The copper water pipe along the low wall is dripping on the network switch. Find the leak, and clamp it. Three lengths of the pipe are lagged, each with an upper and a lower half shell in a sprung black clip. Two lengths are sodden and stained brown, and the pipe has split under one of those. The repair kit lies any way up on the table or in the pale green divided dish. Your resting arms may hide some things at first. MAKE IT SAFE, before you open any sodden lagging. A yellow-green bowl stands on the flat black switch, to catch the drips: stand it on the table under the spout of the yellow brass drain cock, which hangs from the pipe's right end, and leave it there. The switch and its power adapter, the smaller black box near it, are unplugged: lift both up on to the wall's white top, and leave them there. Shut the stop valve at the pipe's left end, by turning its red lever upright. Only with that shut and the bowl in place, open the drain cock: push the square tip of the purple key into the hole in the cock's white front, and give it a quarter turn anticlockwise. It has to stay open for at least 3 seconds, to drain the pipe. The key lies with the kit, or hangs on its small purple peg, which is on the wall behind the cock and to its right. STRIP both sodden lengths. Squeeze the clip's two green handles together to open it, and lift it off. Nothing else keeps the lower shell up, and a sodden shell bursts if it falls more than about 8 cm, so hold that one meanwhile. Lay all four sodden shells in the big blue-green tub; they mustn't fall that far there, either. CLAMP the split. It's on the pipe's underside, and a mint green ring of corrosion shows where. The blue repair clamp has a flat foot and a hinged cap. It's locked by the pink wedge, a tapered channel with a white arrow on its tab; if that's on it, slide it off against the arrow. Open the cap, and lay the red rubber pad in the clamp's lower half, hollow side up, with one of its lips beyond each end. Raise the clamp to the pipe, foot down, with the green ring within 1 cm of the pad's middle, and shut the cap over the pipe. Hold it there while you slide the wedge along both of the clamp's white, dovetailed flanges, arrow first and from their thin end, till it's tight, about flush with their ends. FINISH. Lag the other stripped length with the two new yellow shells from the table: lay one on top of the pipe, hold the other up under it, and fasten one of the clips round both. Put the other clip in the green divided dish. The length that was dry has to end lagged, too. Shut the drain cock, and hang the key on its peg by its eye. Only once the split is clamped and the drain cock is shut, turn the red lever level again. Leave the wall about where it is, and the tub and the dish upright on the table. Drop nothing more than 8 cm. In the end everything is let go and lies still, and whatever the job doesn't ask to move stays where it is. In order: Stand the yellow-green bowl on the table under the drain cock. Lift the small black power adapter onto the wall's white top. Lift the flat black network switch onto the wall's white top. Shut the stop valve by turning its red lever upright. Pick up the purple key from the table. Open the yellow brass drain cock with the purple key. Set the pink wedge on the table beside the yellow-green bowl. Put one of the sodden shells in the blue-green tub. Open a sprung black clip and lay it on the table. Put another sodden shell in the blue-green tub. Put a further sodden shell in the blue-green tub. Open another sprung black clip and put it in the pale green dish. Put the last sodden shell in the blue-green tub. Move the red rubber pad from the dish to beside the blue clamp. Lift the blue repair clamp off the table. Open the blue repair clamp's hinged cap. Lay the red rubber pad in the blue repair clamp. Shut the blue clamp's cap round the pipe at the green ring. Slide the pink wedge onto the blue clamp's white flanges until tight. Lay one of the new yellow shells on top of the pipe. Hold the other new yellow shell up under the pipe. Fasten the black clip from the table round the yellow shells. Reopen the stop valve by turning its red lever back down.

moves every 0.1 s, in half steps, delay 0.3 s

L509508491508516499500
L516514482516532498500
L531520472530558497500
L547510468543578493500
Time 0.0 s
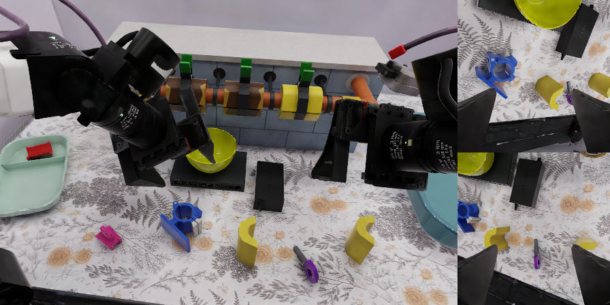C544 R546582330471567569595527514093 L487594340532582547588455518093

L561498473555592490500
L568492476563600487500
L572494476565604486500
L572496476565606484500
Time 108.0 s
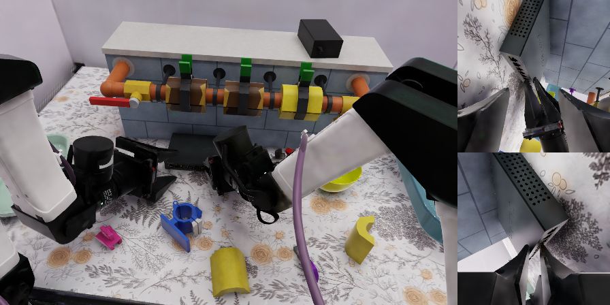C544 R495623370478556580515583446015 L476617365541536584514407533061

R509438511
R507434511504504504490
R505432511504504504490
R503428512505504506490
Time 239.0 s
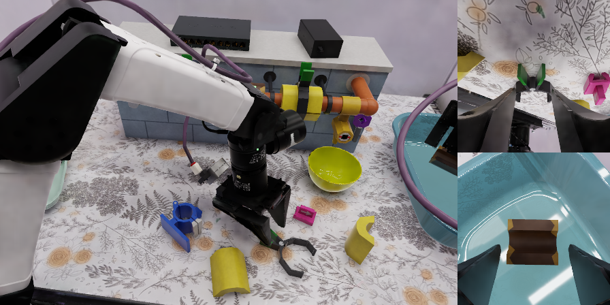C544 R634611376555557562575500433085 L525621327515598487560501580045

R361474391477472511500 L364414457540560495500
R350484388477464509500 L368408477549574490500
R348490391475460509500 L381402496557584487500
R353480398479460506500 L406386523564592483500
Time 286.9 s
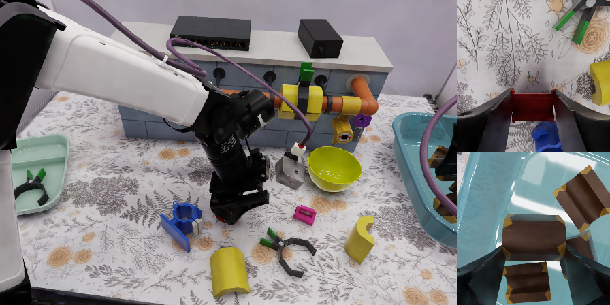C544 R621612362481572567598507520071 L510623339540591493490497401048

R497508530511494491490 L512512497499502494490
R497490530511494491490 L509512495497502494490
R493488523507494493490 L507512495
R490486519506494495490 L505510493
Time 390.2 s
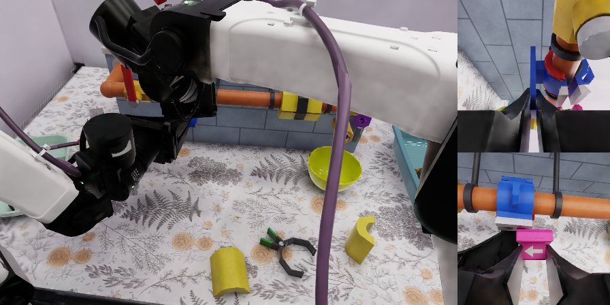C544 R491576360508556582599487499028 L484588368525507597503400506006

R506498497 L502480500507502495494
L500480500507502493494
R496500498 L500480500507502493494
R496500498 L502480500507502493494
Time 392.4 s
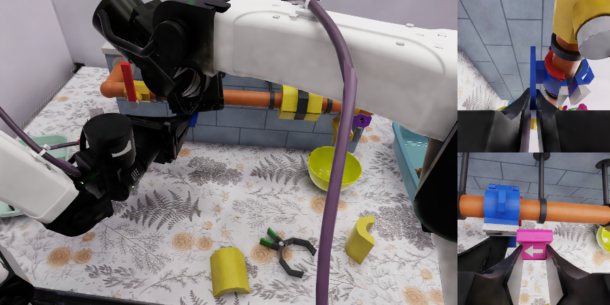C544 R494574361512554583599483496028 L484588368525507597503400506006

R498510502 L502480500507502493494
R498510500 L502480500507502493494
R498506498 L500480500507502493494
L500480500507502493494
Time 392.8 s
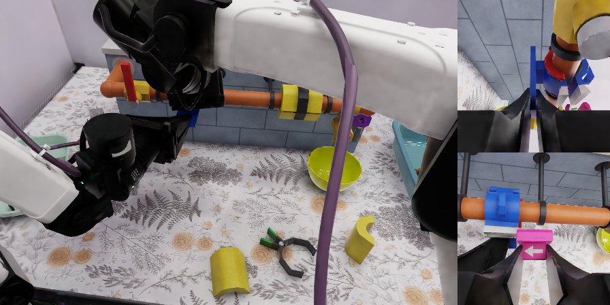C544 R494573362512554583599484496028 L484588368525507597503400506006

L502480500507502495494
L500480500507502495494
L500480500507502493494
L502480500507502493494
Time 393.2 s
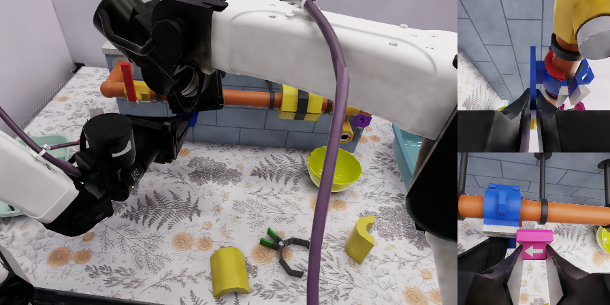C544 R494574362512555583598482497028 L484588368525507597503400506006

R500502500 L500480500507502493494
R498506500 L500480500507502493494
R498510500 L502480500507502493494
R498514500 L500480500507502495494
R498518502 L500480500507502495494
R496520502 L502480500507502493494
R498524502 L502480500507502493494
R498526500 L500480500507502493494
R498524500 L500480500507502493494
R496520500 L500480500507502493494
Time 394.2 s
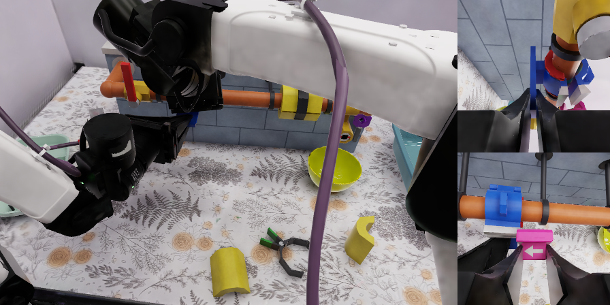C544 R493575362512555583598483497028 L484588368525507597503400506006

R496514500 L500480500507502495494
R496514500 L502480500507502495494
R496514500 L502480500507502493494
R496514500 L500480500507502493494
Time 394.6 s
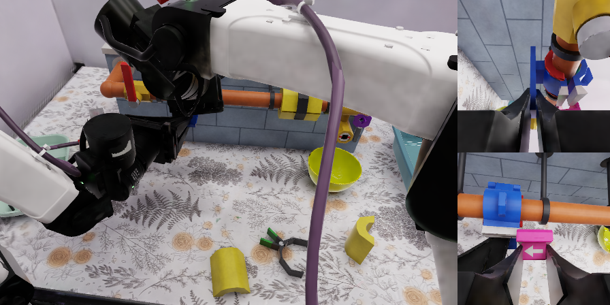C544 R494576362513555582598482497028 L484588368525507597503400506006

R496510500 L500480500507502493494
R498504500 L502480500507502493494
L502480500507502493494
L500480500507502495494
R504500498 L500480500507502495494
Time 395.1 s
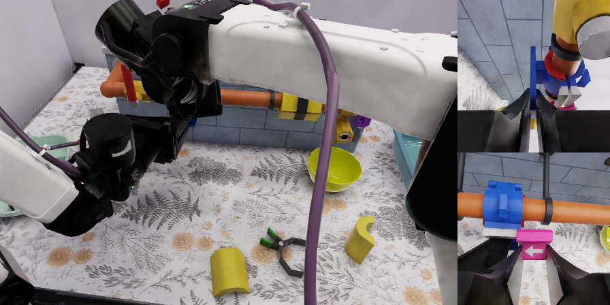C544 R493578362512555583598483497028 L484588368525507597503400506006

R504500498 L500480500507502493494
R504500498 L500480500507502493494
R504500498 L500480500507502493494
R504500498 L500480500507502493494
R504500498 L502480500507502493494
R504500498 L500480500507502495494
R502500498500500502490 L500480500507502495494
R498500500501500506490 L502480500507502493494
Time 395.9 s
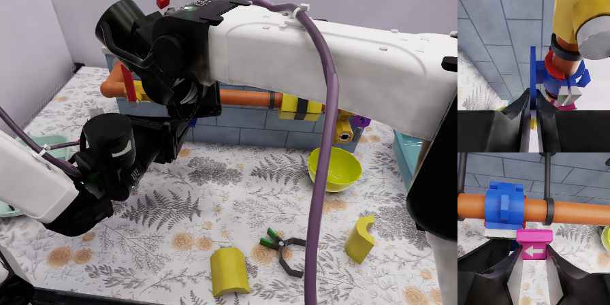C544 R493578363512555583599483497028 L484588368525507597503400506006

R496498500503500508490 L502480500507502493494
R492498501503500510490 L500480500507502493494
R490496501503500512490 L500480500507502493494
R488496501504500514490 L502480500507502493494
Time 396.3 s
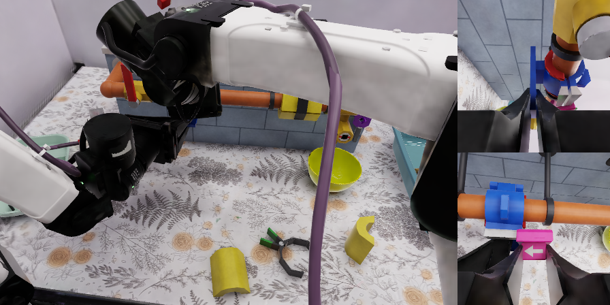C544 R493578363511554583599484497028 L484588368525507597503400506006

R484496504506500515490 L502480500507502495494
R480494502506500515490 L500480500507502495494
R474494505506500517490 L500480500507502493494
R472494505506500519490 L500480500507502493494
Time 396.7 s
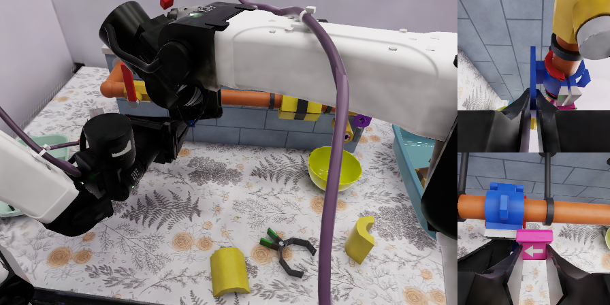C544 R493578363510553584599487496028 L484588368525507597503400506006

R469494508508500521490 L502480500507502493494
R465492508509500523490 L502480500507502493494
R465492508508500521490 L500480500507502493494
R465492508506498519490 L500480500507502495494
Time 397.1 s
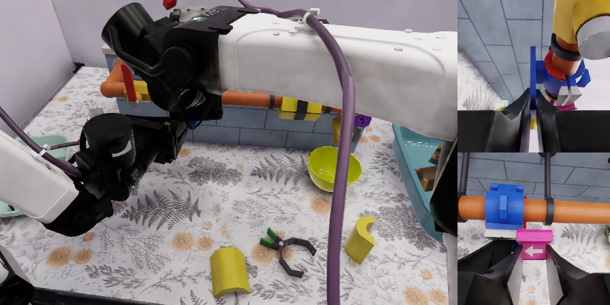C544 R493578363509552585599490496028 L484588368525507597503400506006

R469492508506498517490 L500480500507502495494
R471492507506498515490 L502480500507502493494
R473492507506498515490 L502480500507502493494
R473492507504498516490 L500480500507502493494
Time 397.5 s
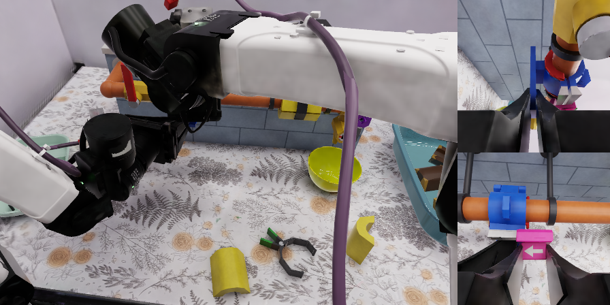C544 R492578363508551585600493495028 L484588368525507597503400506006

R475492507504500514490 L500480500507502493494
R483492506503500510490 L502480500507502495494
R493494507503502506490 L502480500507502495494
R495494507 L500480500507502493494
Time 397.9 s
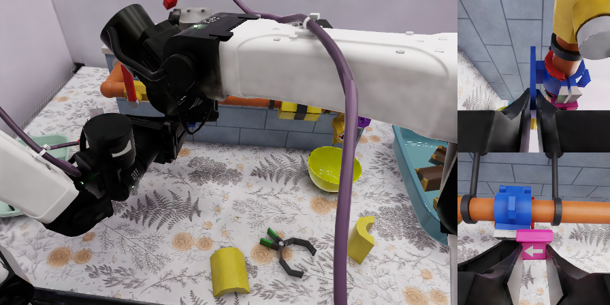C544 R490578363506551586600495496028 L484588368525507597503400506006

R495492507 L500480500507502493494
R496494504 L500480500507502493494
R496494504 L502480500507502493494
R496492504 L502480500507502495494
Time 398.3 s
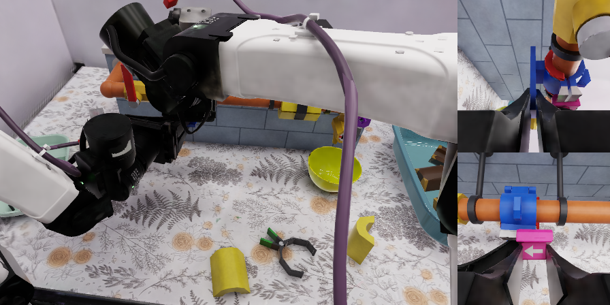C544 R489578363504551586600499496028 L484588368525507597503400506006

R498494504 L502480500507502495494
R498492504 L500480500507502493494
R498494504 L500480500507502493494
R498494504 L500480500507502493494
R498494504 L500480500507502493494
R498494504 L502480500507502495494
R498494504 L502480500507502495494
R498494502 L500480500507502493494
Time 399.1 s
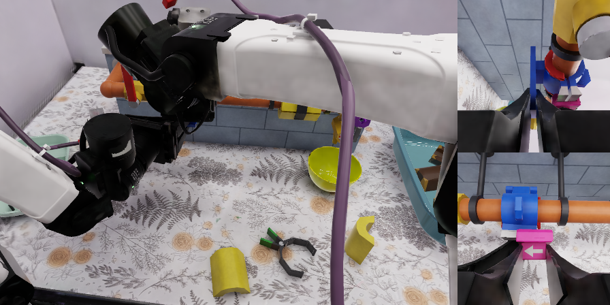C544 R488578363504551586600499496028 L484588368525507597503400506006

R498492500492500501514 L500480500507502493494
R500492496484500498513 L502480500507502493494
R499486494472500499512 L502480500507502493494
R509486489463500496500 L500480500507502493494
R511488487470500499540 L500480500507502495494
R511488487480500502540 L500480500507502495494
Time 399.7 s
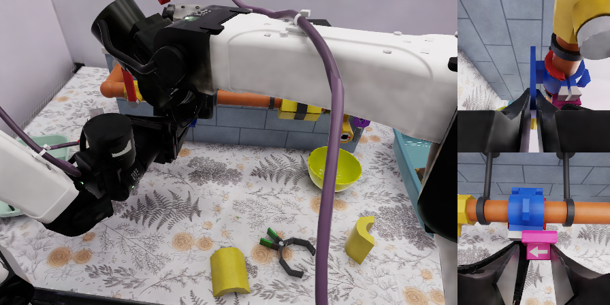C544 R487577363504553584600498496040 L484588368525507597503400506006

R518492486490502499530 L500480500507502495494
R532510484487502489500 L500480500507502493494
R536522480486500485500 L500480500507502495494
R536528478484500484500 L500480500507502495494
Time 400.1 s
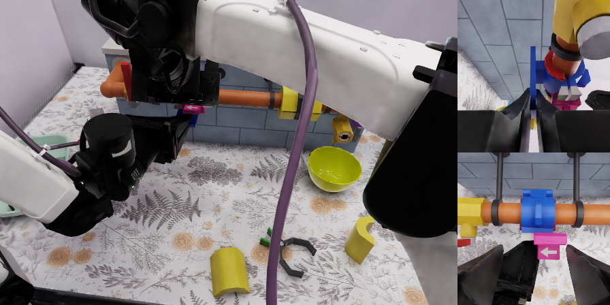C544 R483573364501561579600503496079 L484588368525507597503400506006

R536530478484498482500 L500480500507502495494
R530530478486498483500 L500480500507502493494
R522526481488498485500 L500480500507502493494
R517516486491498489500 L500480500507502495494
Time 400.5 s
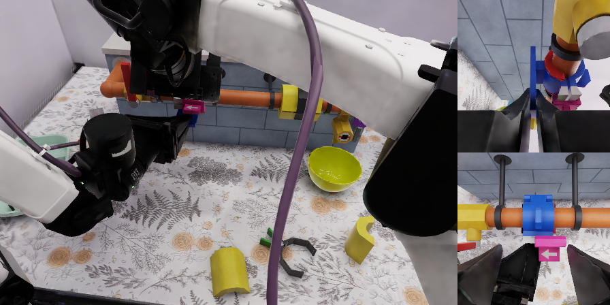C544 R484572365501561579600505495081 L484588368525507597503400506006

R511506489495498493500 L500480500507502495494
R509504491495500493500 L500480500507502495494
R507502493497500494500 L500480500507502493494
R507502493497500494500 L500480500507502493494
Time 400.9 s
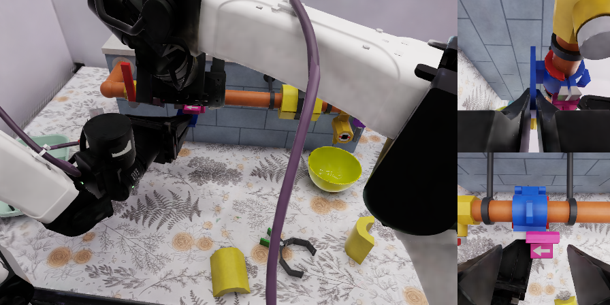C544 R486575363503564577600500495081 L484588368525507597503400506006

R504502496 L500480500507502495494
L500480500507502495494
L500480500507502495494
L500480500507502495494
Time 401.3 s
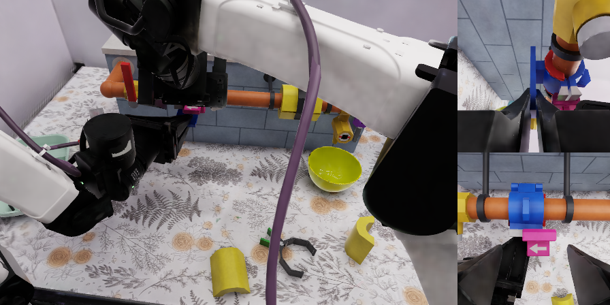C544 R487575362505565576600498495081 L484588368525507597503400506006

L500480500507502493494
L502480500507502493494
L500480500507502495494
L500480500507502495494
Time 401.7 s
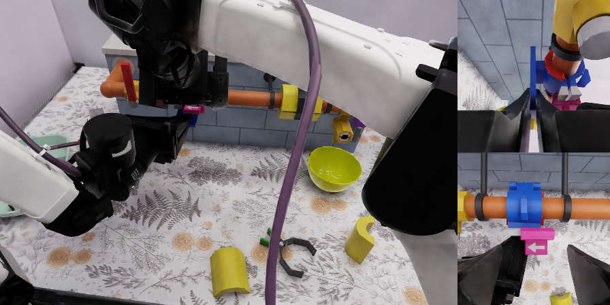C544 R487575362505565576600497495081 L484588368525507597503400506006

R496498515502500504500 L500480500507502493494
R491500529505500506500 L500480500507502493494
R488502538507500505500 L500480500507502493494
R489504544507500505500 L500480500507502495494
R495504531502498502500 L500480500507502495494
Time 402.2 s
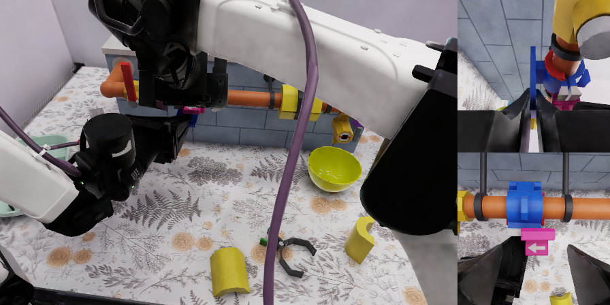C544 R487576362505565576600497495081 L484588368525507597503400506006

R502502516500498500500 L502480500507502495494
R501498506 L502480500507502493494
R498496502 L500480500507502493494
R498496502 L500480500507502493494
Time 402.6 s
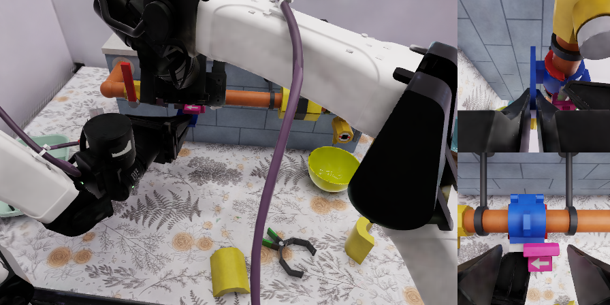C544 R487578367506564576600498494081 L484588368525507597503400506006

R498496502 L500480500507502495494
R498496502 L500480500507502495494
R498496502 L502480500507502495494
R498496502 L502480500507502495494
R498496502 L500480500507502493494
R498496502 L500480500507502493494
R498496502 L500480500507502493494
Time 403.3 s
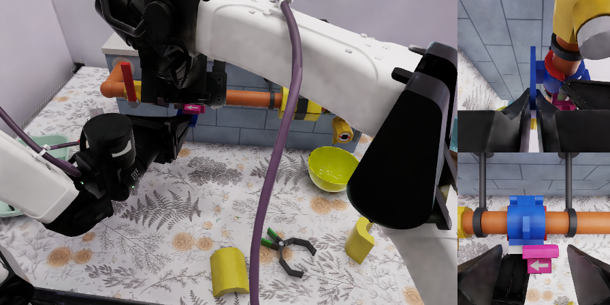C544 R487578367506565576600497495081 L484588368525507597503400506006

R500496500 L500480500507502495494
L500480500507502495494
L500480500507502495494
L500480500507502493494
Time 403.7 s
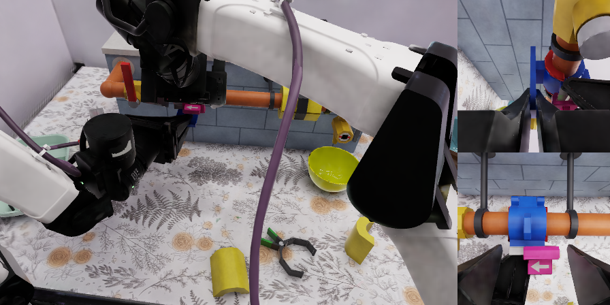C544 R486578367505565576600498495081 L484588368525507597503400506006

R504498498500500498460 L500480500507502493494
R504498498500500498460 L500480500507502495494
R504498498500500498460 L500480500507502495494
R508498497500500496460 L500480500507502495494
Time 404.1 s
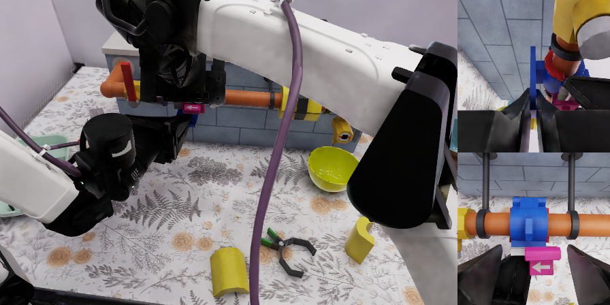C544 R486578368505565576600498495076 L484588368525507597503400506006

R510498497500500496460 L500480500507502495494
R510498497500500496460 L500480500507502495494
R510498497500502496460 L500480500507502495494
R510500497 L500480500507502495494
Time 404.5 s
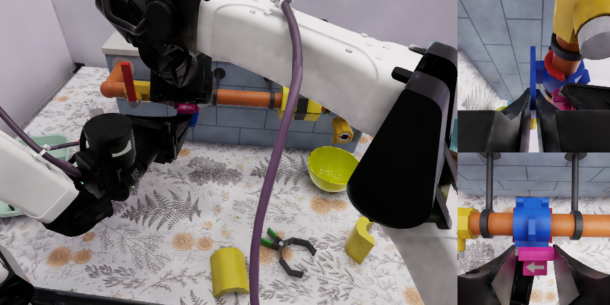C544 R485578368503565576600500496045 L484588368525507597502400506006

R510500497 L500480500507502495494
R510500497 L500480500507502495494
R510500497 L500480500507500495494
R510500497 L500480500507502495494
R508500497 L500480500507502495494
R508498499 L500480500507502495494
R508498499 L500480500507500495494
R506498499 L500480500507500495494
R506498499 L500480500507500495494
R506498499 L500480500507500495494
R506498499 L500480500507502495494
R506498499 L500480500507502495494
R506498499 L500480500507502495494
R506498499 L500480500507500495494
R506498499 L500480500507500495494
R506498499502500498514 L500480500507502495494
R506498499502500498513 L500480500507500495494
R506498499502500498513 L500480500507500495494
L500480500507500495494
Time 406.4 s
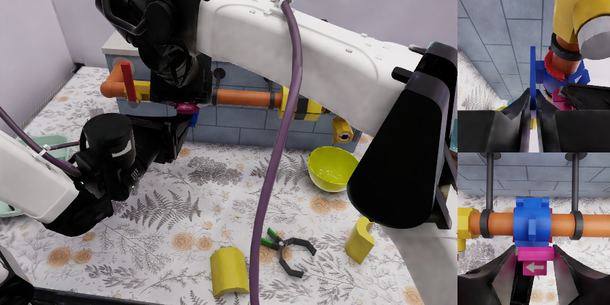C544 R485578368503565576600500496045 L484588368525507597502400506006

R494500501 L500480500507502495494
R494500501 L500480500507502495494
R494500501 L500480500507500495494
R494500501500498502460 L500480500507500495494
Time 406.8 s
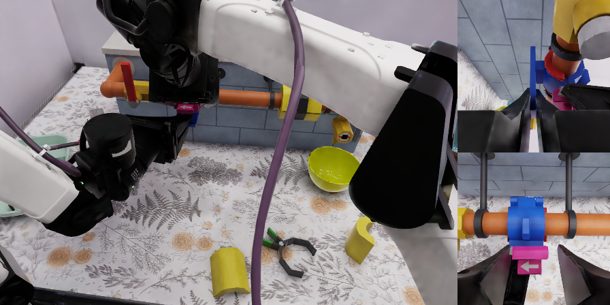C544 R487577367505564576600498495058 L484588368525507597502400506006

R494500501500498500460 L500480500507502495494
R502500500500500498460 L500480500507500495494
R508500501498500496460 L500480500507500495494
R508500501498500496460 L500480500507500495494
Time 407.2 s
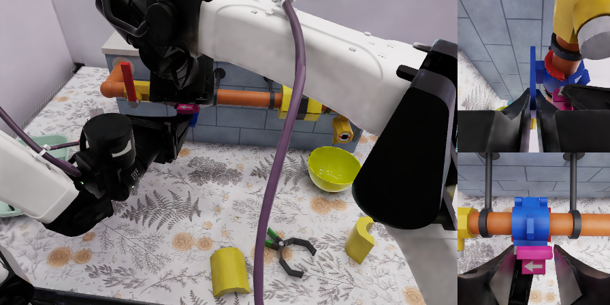C544 R485577367503564577600500496046 L484588368525507597502400506006

R508500501498500496460 L500480500507500495494
R508500501 L500480500507500495494
R508500501 L500480500507500495494
R508500501 L500480500507500495494
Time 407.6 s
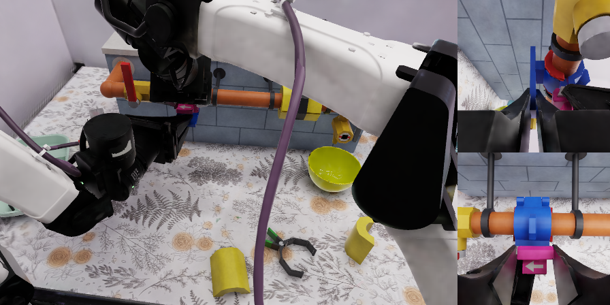C544 R485577367503564577600501496043 L484588368525507596502400506006

R508500501 L500480500507502495494
R508500501 L500480500507500495494
R508500501 L500480500507500495494
R508500501 L500480500507500495494
R508500501 L500480500507500495494
R508500501 L500480500507500495494
R508500501 L500480500507500495494
R508500501 L500480500507500495494
R508500501 L500480500507500495494
R508500501 L500480500507500495494
R508500501498500496514 L500480500507500495494
R508500501498500496513 L500480500507500495494
R508500501498500496513 L500480500507500495494
L500480500507500495494
R496496504 L500480500507500495494
R494496505 L500480500507500495494
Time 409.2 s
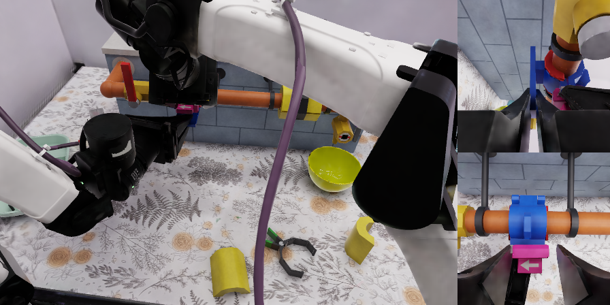C544 R486578367505564576600498496056 L484588368525507596502400506006

R496498504 L500480500507500495494
R495504507502502502460 L500480500507500495494
R497508506502502500460 L500480500507500495494
R503508508502504498460 L500480500507500495494
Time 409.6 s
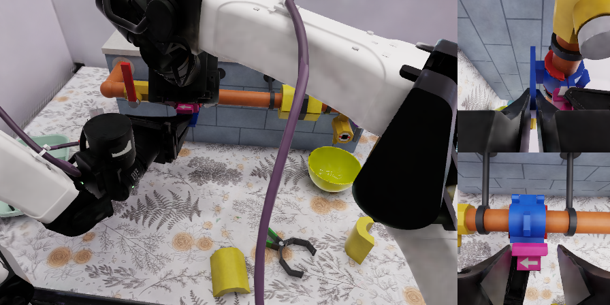C544 R486577367504565576600498496057 L484588368525507596502400506006

R509506507502504496460 L500480500507500495494
R509506507502504496460 L500480500507500495494
R509506507502504496460 L500480500507500495494
R507506507 L500480500507500495494
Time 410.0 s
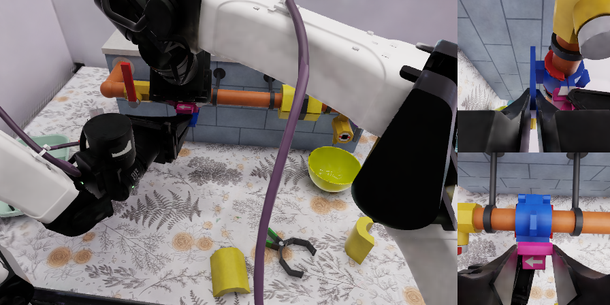C544 R485576366501565576600501498043 L484588368525507596502400506006

R507506507 L500480500507500495494
R507506507 L500480500507500495494
R507506505 L500480500507500495494
R507506505 L500480500507502495494
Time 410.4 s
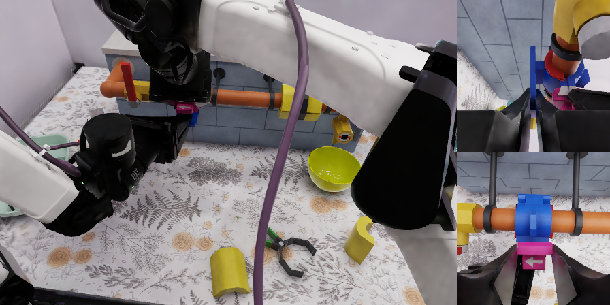C544 R485576366501565576600501498042 L484588368525507596502400506006

R507506505 L500480500507500495494
R507506505 L500480500507500495494
R507506505 L500480500507500495494
R507506505 L500480500507500495494
R507506505 L500480500507500495494
R507506505 L500480500507500495494
R507506505 L500480500507500495494
R507506505 L500480500507500495494
R506506503502502496514 L500480500507500495494
R506506503502502496512 L500480500507500495494
R506506503502502496512 L500480500507500495494
R496506498 L500480500507500495494
R496504496496496502500 L500480500507500495494
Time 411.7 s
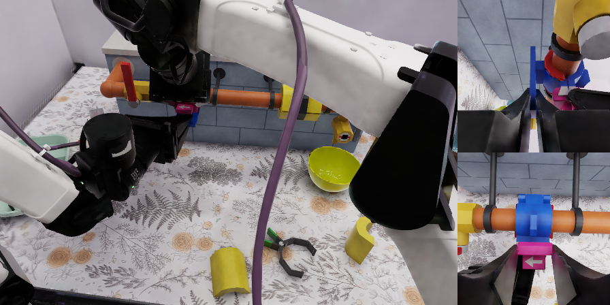C544 R485576367503564577600499496048 L484588368525507596502400506006

R496504496494496503500 L500480500507500495494
R493504495494496505500 L500480500507500495494
R489508493494496505500 L500480500507500495494
R485514494494496505500 L500480500507500495494
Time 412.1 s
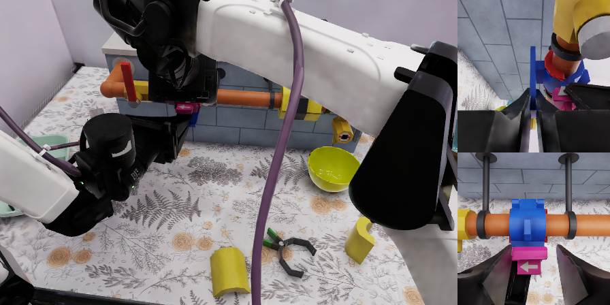C544 R486577368506562578600497494055 L484588368525507596502400506006

R485512494494496505500 L500480500507500495494
R485512494494496505500 L500480500507500495494
R487512493494496503500 L500480500507500495494
R485512494494496503500 L500480500507500495494
R485510492494496505500 L500480500507500495494
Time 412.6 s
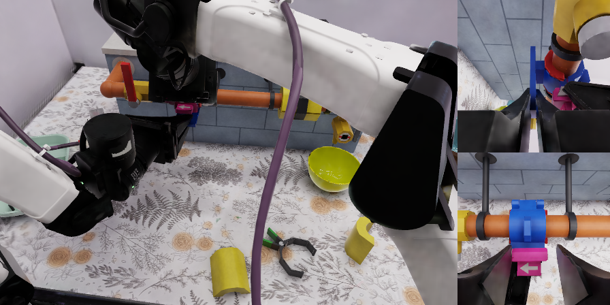C544 R486577368506562578600498494055 L484588368525507596502400506006

R485508492494494505500 L500480500507500495494
R485504490494494505500 L500480500507500495494
R484504488494494505500 L500480500507500495494
R487504489494494505500 L500480500507500495494
R487504489494494505500 L500480500507500495494
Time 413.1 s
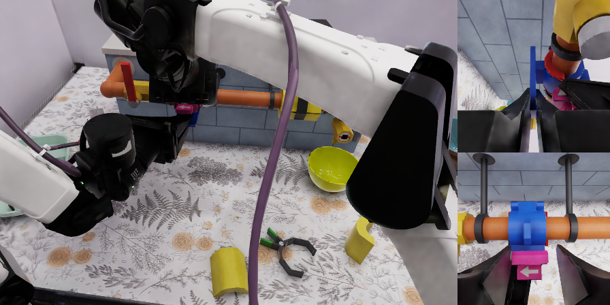C544 R486578369507562578600497493055 L484588368525507596502400506006

R487504489494494505500 L500480500507500495494
R487504489494494505500 L500480500507500495494
R487504489494494505500 L500480500507500495494
R487504489494494505500 L500480500507500495494
R489504491494496503500 L500480500507500495494
R489502491496496502500 L500480500507500495494
R489502491 L500480500507500495494
R489498495 L500480500507500495494
R492492499 L500480500507500495494
